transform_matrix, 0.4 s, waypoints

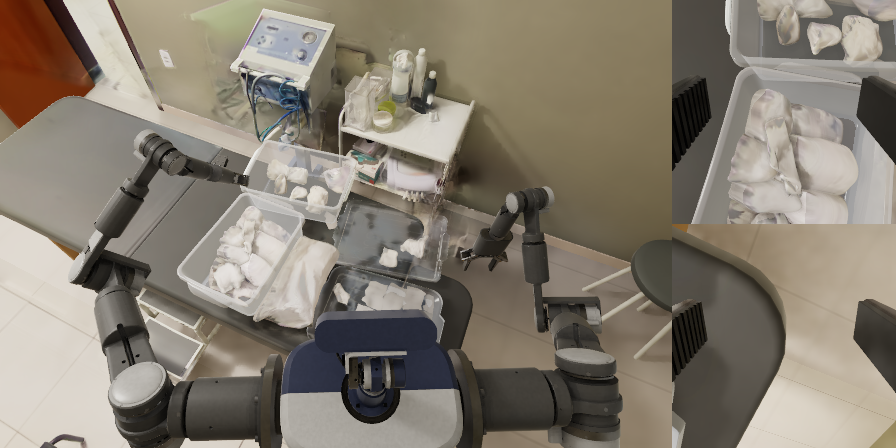R 461 -404 114, -4 3 -100, -3 -100 -2, 75. L 662 344 352, 55 -15 -82, -28 -96 -1, 73. Camera -134 47 1276, 56 0 -83, -3 -100 -2
right matrix: 0.999 -0.035 -0.038 0.461 -0.034 -0.999 0.025 -0.404 -0.039 -0.024 -0.999 0.114; gripper: 0.075
left matrix: 0.787 -0.276 0.551 0.662 -0.230 -0.961 -0.152 0.344 0.572 -0.007 -0.820 0.352; gripper: 0.073

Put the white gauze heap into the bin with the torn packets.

right matrix: 0.971 -0.236 -0.037 0.563 -0.235 -0.971 0.039 -0.278 -0.045 -0.029 -0.999 0.101
left matrix: 0.789 -0.276 0.549 0.663 -0.231 -0.961 -0.152 0.343 0.569 -0.006 -0.822 0.350; gripper: 0.075
